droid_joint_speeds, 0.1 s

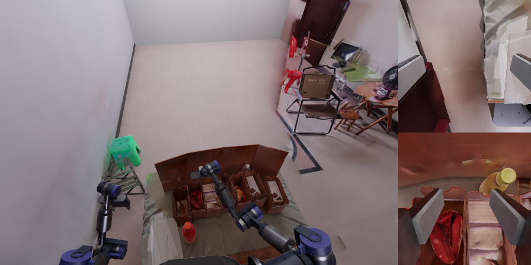R joints 142 -102 -97 -68 -11 96 21, 611 -59 289, 45 4 -89, 9 -100 0, 48. L joints 59 81 -91 -108 -13 139 -19, 417 477 284, 1 1 -100, -3 -100 -1, 90. Camera -60 -16 1464, 69 -4 -73, -8 -100 -2

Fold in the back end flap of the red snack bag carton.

[0.04, 0.16, -0.19, 0.16, 0.25, -0.14, 0.11, 0.55, 0.00, 0.00, 0.00, 0.00, 0.00, 0.00, 0.00, 0.00]
